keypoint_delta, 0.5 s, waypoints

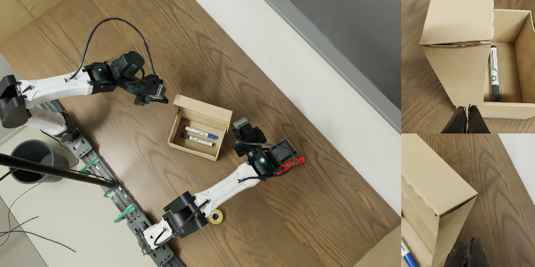R 128 992 258, -35 45 82, 84 -23 49, 4. L -122 1021 353, 77 59 -25, -30 -1 -95, 0. Camera 1225, 0 97 23, 100 0 0

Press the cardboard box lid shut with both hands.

R508523500495493499489503493 L500501500499499500499499500
